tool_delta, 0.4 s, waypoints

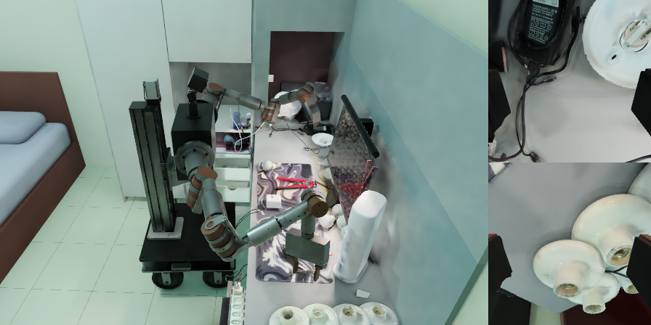R 215 1027 822, 1 96 -28, 81 -17 -56, 72. L 405 984 1889, 22 88 42, 24 37 -90, 72. Base. Camera 1157, 0 56 83, 100 0 0

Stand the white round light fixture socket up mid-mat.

R415506495500509526500 L500500500 B500500501
